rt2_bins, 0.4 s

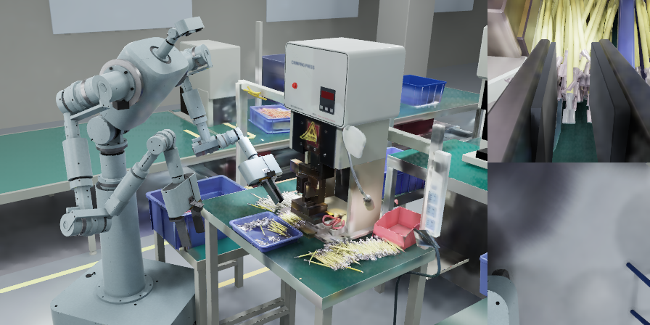R 378 -422 113, 24 -2 -97, 0 -100 2, 88. L 521 -2 77, 66 -41 -64, -53 -85 -1, 13. Camera 1000 -1674 853, -32 88 -34, 94 34 0

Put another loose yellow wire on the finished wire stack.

0 128 128 128 128 128 128 3 67 162 119 128 129 154 221
